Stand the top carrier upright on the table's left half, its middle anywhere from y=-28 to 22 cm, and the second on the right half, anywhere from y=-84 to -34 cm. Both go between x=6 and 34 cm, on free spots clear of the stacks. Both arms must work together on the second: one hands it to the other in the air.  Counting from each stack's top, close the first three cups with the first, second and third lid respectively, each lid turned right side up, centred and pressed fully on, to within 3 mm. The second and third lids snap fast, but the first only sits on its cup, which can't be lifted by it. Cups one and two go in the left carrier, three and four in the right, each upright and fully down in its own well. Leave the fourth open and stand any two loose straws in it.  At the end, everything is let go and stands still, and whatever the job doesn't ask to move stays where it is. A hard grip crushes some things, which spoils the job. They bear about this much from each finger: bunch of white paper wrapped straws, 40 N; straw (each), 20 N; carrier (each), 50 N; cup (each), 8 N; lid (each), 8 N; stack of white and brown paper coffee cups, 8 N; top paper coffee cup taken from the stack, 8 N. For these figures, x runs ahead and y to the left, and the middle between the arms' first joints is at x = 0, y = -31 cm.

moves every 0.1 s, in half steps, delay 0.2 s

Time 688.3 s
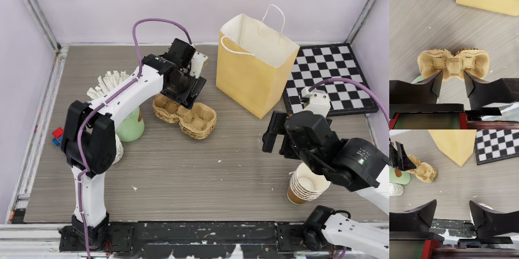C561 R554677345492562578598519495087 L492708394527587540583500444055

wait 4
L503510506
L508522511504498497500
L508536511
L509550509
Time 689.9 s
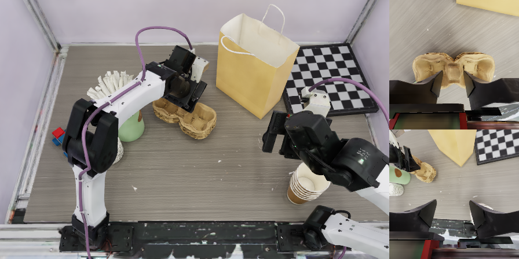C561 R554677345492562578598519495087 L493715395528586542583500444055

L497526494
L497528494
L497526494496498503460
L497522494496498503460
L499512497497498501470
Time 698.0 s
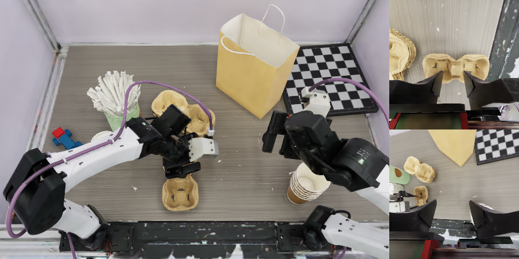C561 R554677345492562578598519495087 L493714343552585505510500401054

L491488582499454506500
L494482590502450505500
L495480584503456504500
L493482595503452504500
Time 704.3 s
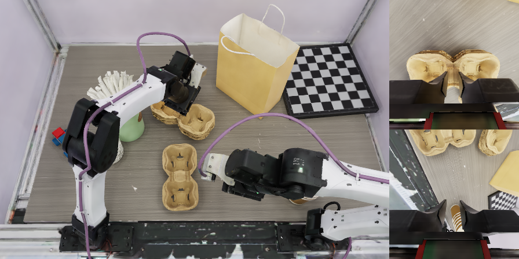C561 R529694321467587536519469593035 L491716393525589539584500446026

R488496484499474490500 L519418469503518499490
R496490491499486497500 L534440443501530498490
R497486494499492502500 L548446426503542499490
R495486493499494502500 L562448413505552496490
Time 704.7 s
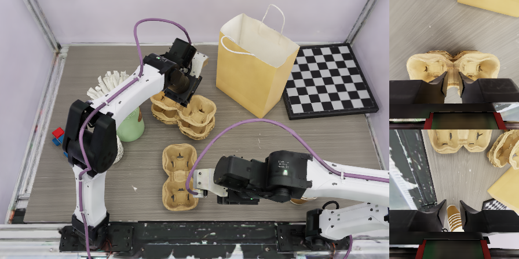C561 R526696319469590531503469595035 L493708391526589538582500443026

R495486493499494502500 L565452403505558496490
R496488495 L544462421503546495490
R497494496 L541472422500546496490
L543476419500548496490
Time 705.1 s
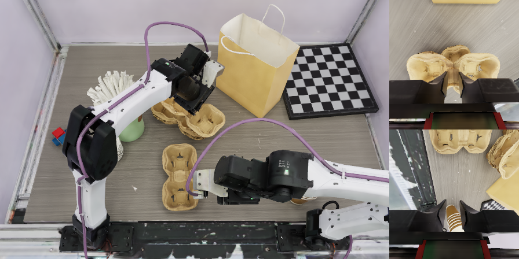C561 R526694318468590530501468595035 L502705382534588533569501428026

L537476429500542496490
L544472419500546496490
L549470415501550494490
L535470428502542496490
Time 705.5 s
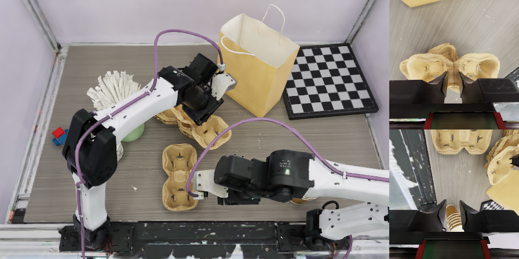C561 R526694318468590530500469595035 L508706374539588526556500417026

L541472418500546496490
L543472414500550496490
L531472428500542496490
L534474423500544496490
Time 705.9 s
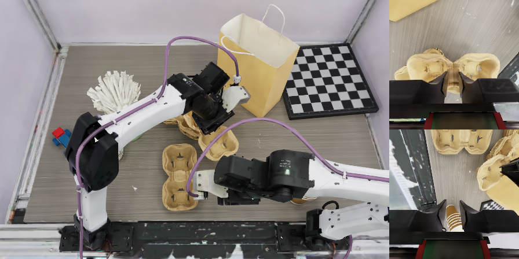C561 R526694318468590530500469595035 L514706366543588519541500409026

L532474426498542495490
L531474428498540495490
L525474438498534495490
L520474447498530495490
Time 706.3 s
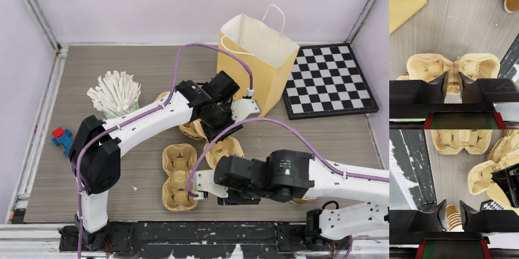C561 R526694318468590530500469595035 L520706357545588512525500403026

L516474454498528495490
L516474454498526495490
L518474455498526495490
L517474457498524495490
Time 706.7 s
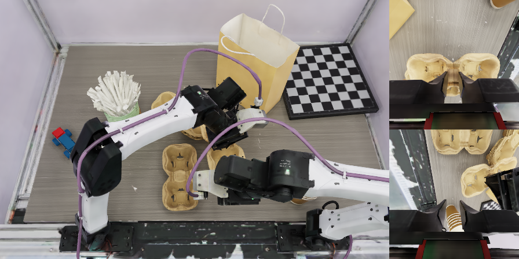C561 R526694318468590530500469595035 L523706352547588507515500401026

L517474461498522495490
L516474463498522495490
L519474462497522496490
L517474466498520495490
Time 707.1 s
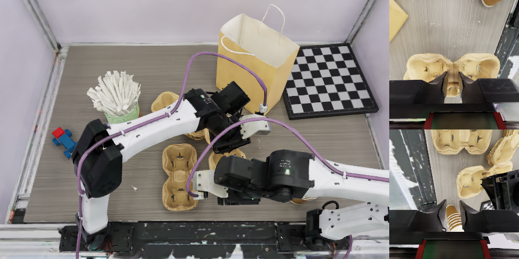C561 R526694318468590530500469595035 L524706350547588504510500400026

L515474474498516495490
L510480478497514496490
L508480482497512496490
L508480482497510496490
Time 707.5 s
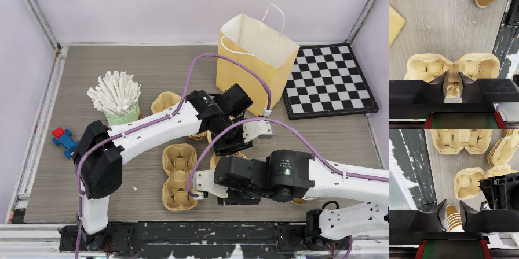C561 R526694318468590530500469595035 L525705348547588503506500400026

L510480482497510496490
L510482482497510496490
L505486487497508496490
L500494491
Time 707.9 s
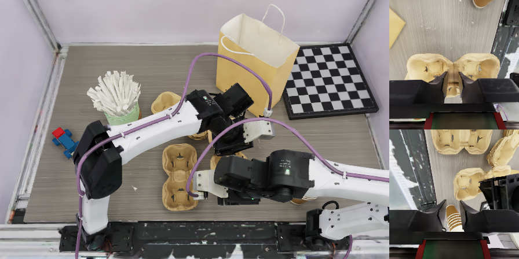C561 R526694318468590530500469595035 L526703347548588501503500400026

L497498496
hold
hold
hold
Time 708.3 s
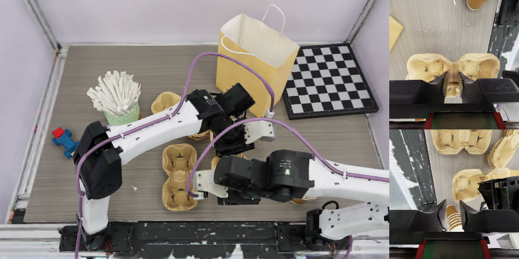C561 R526694318468590530500469595035 L526703345549587499500498400026

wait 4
R485510506500500504500
R472520510
R464532515
R468544517
R478546515
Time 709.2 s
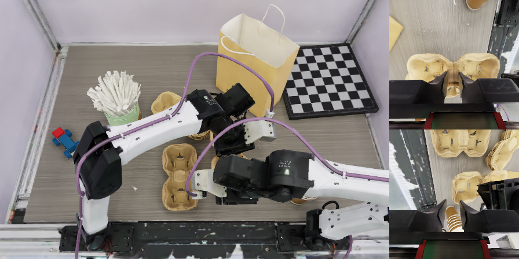C561 R523694319465589530501468595035 L526703345549587499500498400026

R491546513
R497542514
R501540514
R503536511498504495500
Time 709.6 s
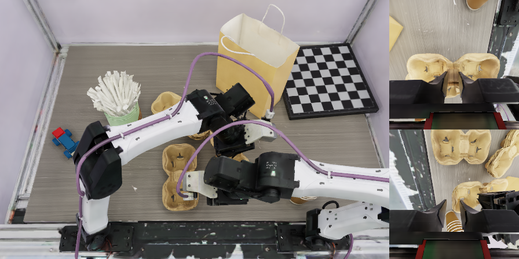C561 R518698320464588529500468595035 L526703345549587499500498400026

R506538510499504493500
R509538509498504492500
R510540510498504492500
R514534508498504492500
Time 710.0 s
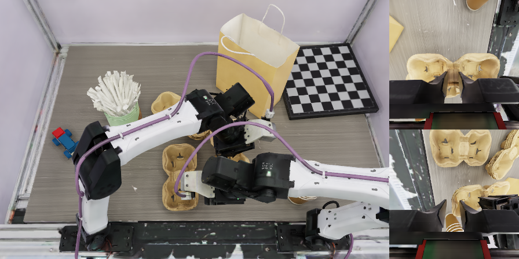C561 R517701320464589530500468595035 L526702345549587499500499400026

R516528509498504492500
R517526507498504492500
R517524507499504493500
R516524504499502493500
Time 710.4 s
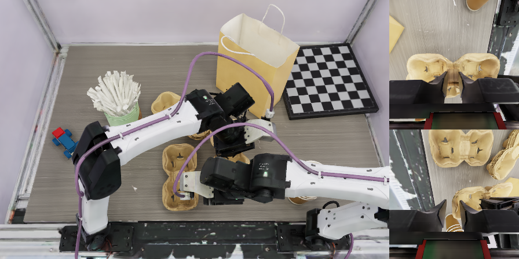C561 R517702321465589530500469595035 L526702345549587499500499400026

R516524504499502493500
R516524504498502492465
R513520505498502495465
R509512505499502497476
R504508497499498497492
R505506496499498497493
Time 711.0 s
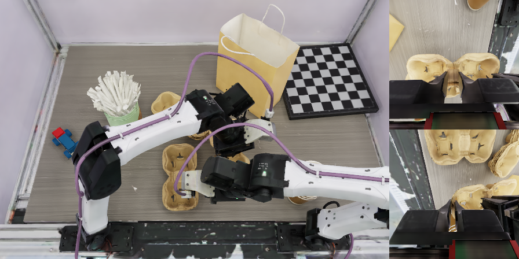C561 R519704322467589530502469595007 L526703346549587500502499400026

R505504496497498496493 L502498496
R506504497 L502498496
R505504496 L502498496
R505504496 L502498496
R505504496 L502498496
R505502496 L502498496
R505504496 L502498496
R505502496 L502498496
R505502496
R504502497
R504502497
hold
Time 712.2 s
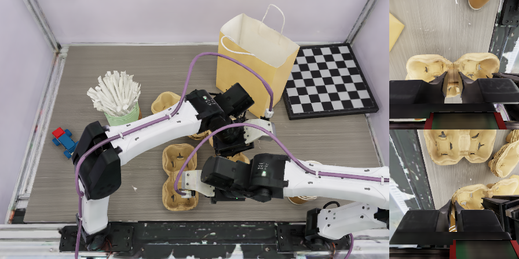C561 R519704322467590530502469595007 L526703346549587500502499400026

hold
hold
hold
L500500500500500500530
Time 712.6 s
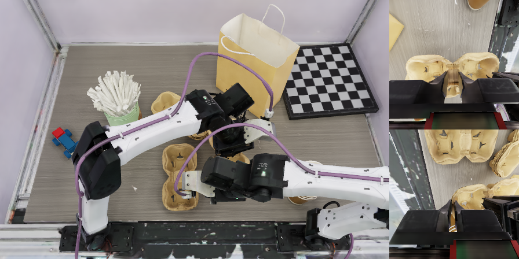C561 R519705322467590529502469595007 L526703346549587499501499400026

L500500500500500500530
R496496503 L502500501502500501525
R490490510507504508495 L499500506
R490488510507506508495 L499500506
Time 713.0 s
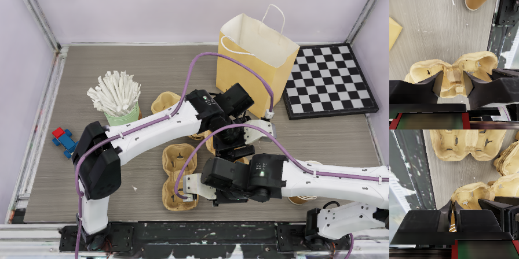C561 R521706320470592526497472596005 L526703345549587497499497400055

R490488510507506508495 L499500506504496502500
R490490510507506508495 L498500508504496502500
R491490509505506507495 L498500508504496502500
R492492507503506506495 L498500508
R495494504503504504495 L499476506
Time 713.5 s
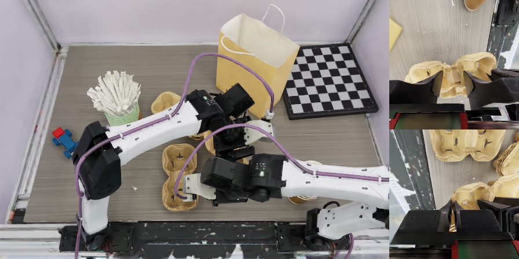C561 R520705321469591528498470596005 L526703345549587498499498400055

R497496501 L500454504
R498516499499502502495 L486438504501496498500
R499536497 L468442500500494500500
R506556489494504503495 L432474499501490503500
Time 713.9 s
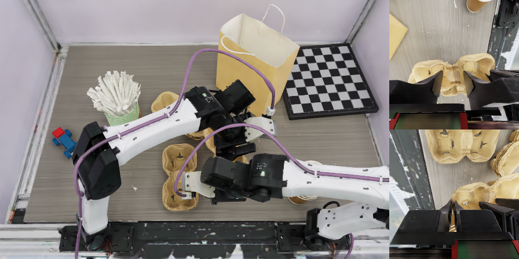C561 R519705322468590529501469595005 L527696347551586501500501400055

R513566480489504503495 L408486502503486499500
R511552481488504505495 L412498506504486497500
R508542477487504507495 L413512513506484497471
R506536476489502508495 L426522518508486493471
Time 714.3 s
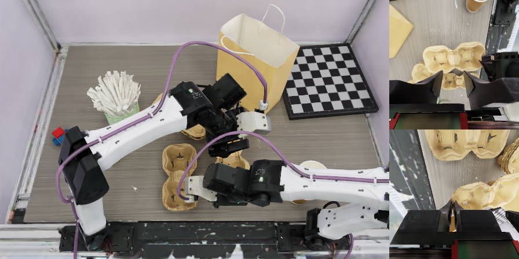C561 R522714320470591529503471596005 L516691345551586504504502400055

R511542472488502505495 L420538517507486495479
R514542475489500503495 L413534521511484492500
R507540479492500502495 L416526524513486489500
R503538481494498503495 L418526524515488490500
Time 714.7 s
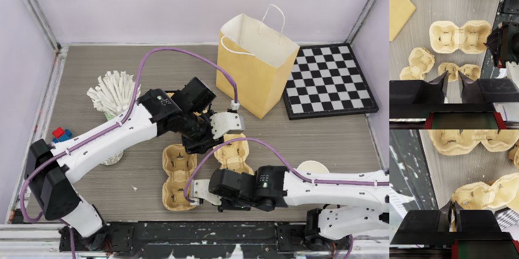C561 R525719318469591527507474596005 L503693346553584511513505401026

R500536484495496502495 L418528524513488489500
R499532486495496502495 L419532519512490491500
R496528486495496502495 L420534517509490491500
R498528487496496500495 L422532514509492491500
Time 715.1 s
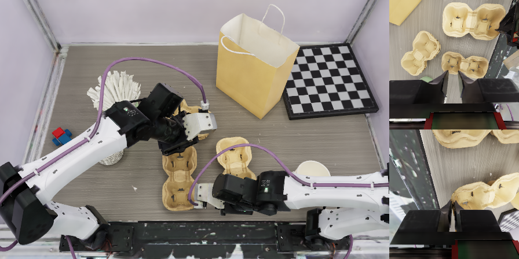C561 R526724318468591526508475596005 L488695348555580523523512403026

R501528487495494497495 L423530512509494489500
R502528488494494494495 L423534510508494490500
R503524486494494494495 L423534508508496490500
R505520487494494494495 L425536507508498490500
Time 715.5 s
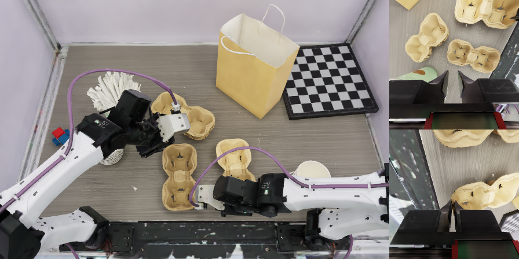C561 R526727317467591527509475596005 L474697351556576534532517407026

R505516487494494494495 L426536505506498489500
R506516485494494494525 L426536505507498488500
R506516485494494494525 L427536503507500488500
R506514485494494494522 L431538501507502488500
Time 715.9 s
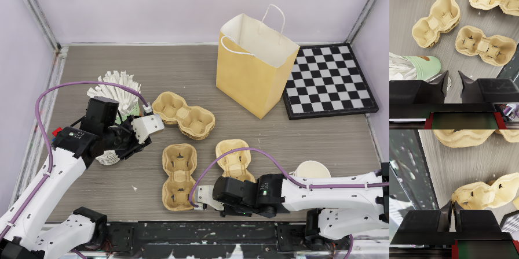C561 R526728318467591527509475596007 L459699353555572543542522412026

R505512487494494494500 L432542499505504487500
R503508490496496495500 L434546495505504487500
R503504495 L449546493502508488500
R510482494 L465558490501510487500
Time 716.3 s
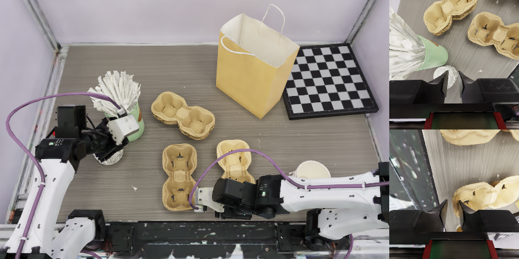C561 R526729316469592524506477597029 L442702355552567554551527418026

R516462491 L478570490499512486500
R521432491 L495564488497512485500
R518406492501502503500 L504544493498510487500
R511410497 L515520497501512489500
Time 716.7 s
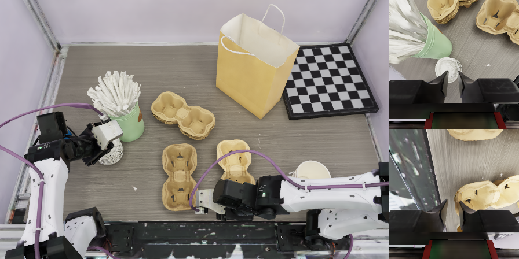C561 R529728314470593522504478597029 L436709354553566554552525418026

R521414500501514503500 L517514498501508489500
R537420502500522500500 L516516495499508490500
R554424509501534503500 L516518493497506489500
R561424518502544508500 L514518492496506491500
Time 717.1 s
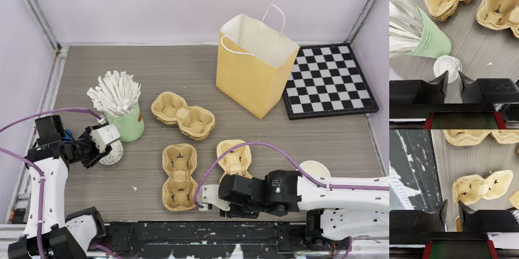C561 R530714313467592523508478597029 L436710355555564554549527417026

R572434524503552511500 L510512494495504493500
R576440528504558509500 L504506497
R577442531506562510500
R575442530506562510500
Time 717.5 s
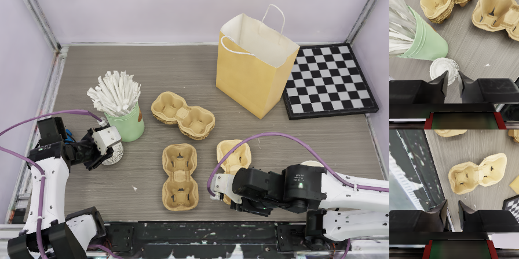C561 R537707314466590528525480595029 L438712354559563551548524416026

R577440531507562513494
R578440529507562513494
R578440529507562513495
R579442527505562512500
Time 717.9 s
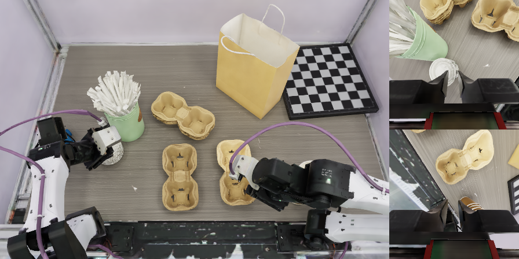C561 R547700318469587538551481584024 L438712354559562551548524416026

R577444526505560512500
R574448523505556512500
R559456517505542507500
R550462514505536507500
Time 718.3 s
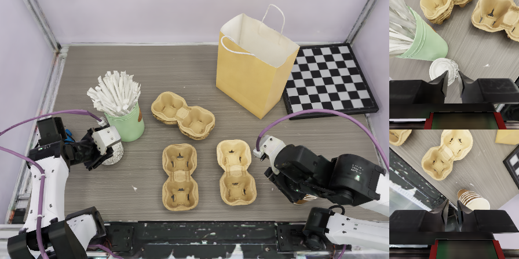C561 R558693321475584548575486565024 L438712354559562551548524416026

R543468510503532506500
R540470511505530507500
R535470508505526507500
R522474505503518506500
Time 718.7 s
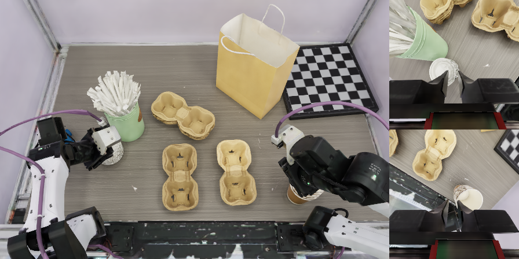C561 R563690323481584551583486554024 L438712354559562551548524416026

R519482503504514505500
R516488504504512505500
R520494504504512505500
R522500505504514505500
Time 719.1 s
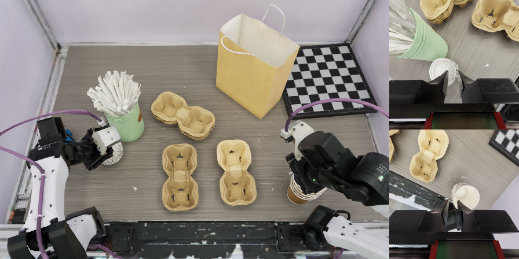C561 R565689323482583552587488548024 L438712354559563551548524416026

R518502505504512505500
R511504504504506502500
R504498505
R503496506
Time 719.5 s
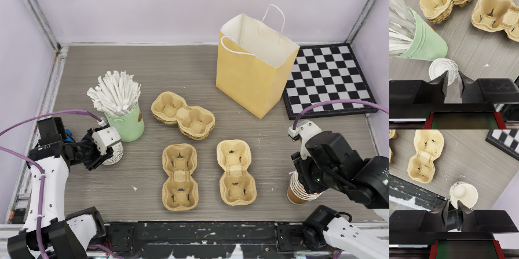C561 R568690323484583553590490543024 L438712354559563551548523416026

R502494508
R502494508
R502494508
R502496505
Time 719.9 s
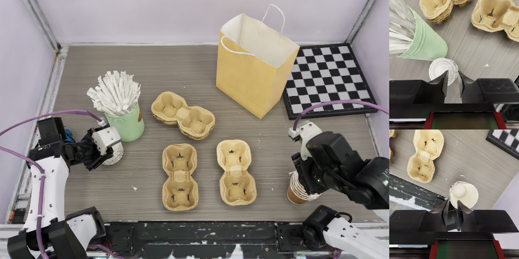C561 R568690323484583554590490543024 L438712354559563551548523416026

R502496505
hold
hold
hold
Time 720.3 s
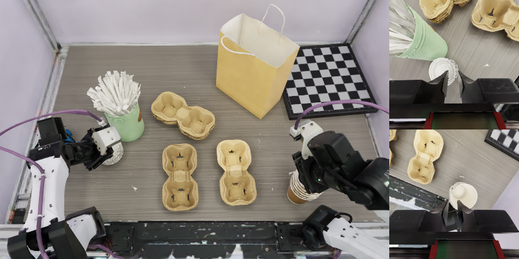C561 R568690324484582555590490542024 L438712354559563551548523416026

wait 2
R496508503500502500500 L502508501
R491514504502504501500 L503516499
R488524505 L503526499
R486530504 L504536497
R490530501501502503500 L505542496
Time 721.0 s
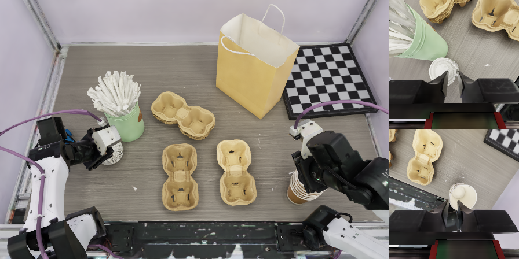C561 R567691325484582555590489542024 L438712354558563552548524416026

R493526501 L504540497
R496520500 L504528500
R496518500 L504520500
R496512500500502500500 L505514498
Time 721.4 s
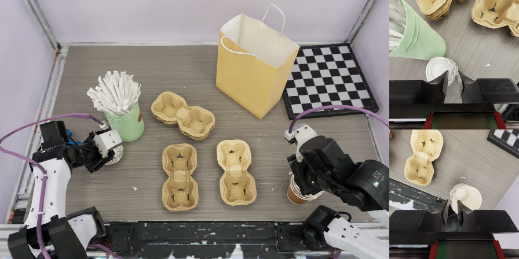C561 R567696325484582555590489542024 L438716354558563551548524416026

R498508499 L504514497
L506516494
L504512493
L504506497
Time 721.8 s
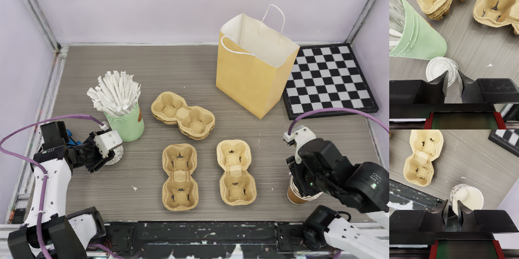C561 R566697325484582555590489542024 L438718354558563552549524416026

hold
R498502499500500500482
R498502499500500500482
R498502499500500500487
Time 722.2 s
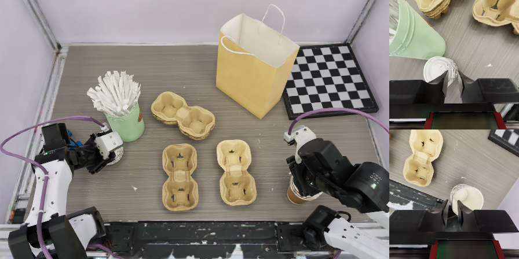C561 R566697325484582556590489541011 L438718354558563552549524416026

hold
hold
hold
hold
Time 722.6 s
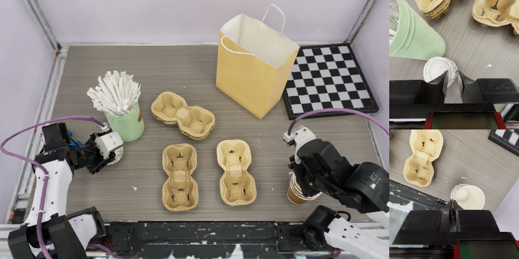C561 R566697325484582556591489541004 L438718354558563552549524416026

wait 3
R501496498
R504492497498500499500
R505482496
R506472494496500498500
R506456494
R506442494
R507432492496500498500
R510428490496500495500
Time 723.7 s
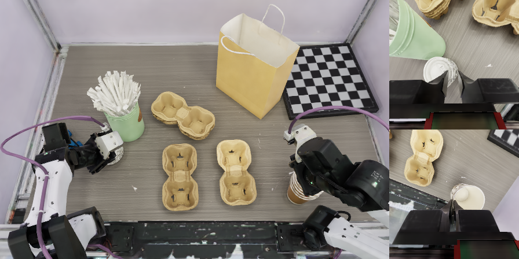C561 R566693325485582556590489541003 L438718354558563552549524416026

R511422488494500494500
R514426487494500494500
R515438485494500494500
R514450487495500497500
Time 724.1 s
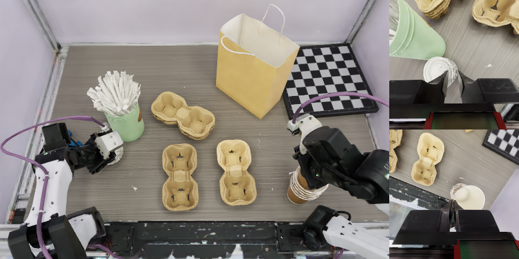C561 R566682325485582555590489541003 L438718354558563552549524416026

R510458490
R507462492498500499500
R504466493
R506472494
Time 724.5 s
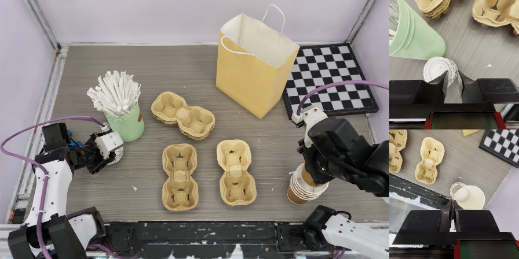C561 R566675325485582555590489541003 L438718354558563552549524416026

R506472494
R505472496500500500500
R505472496
R505474496
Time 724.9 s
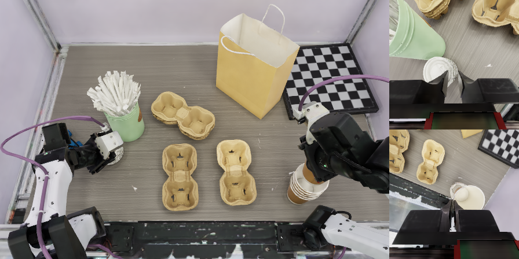C561 R566672325485582555590489541003 L438718354558563552549524416026

R506480494
R506486494
R506490494
R506490494
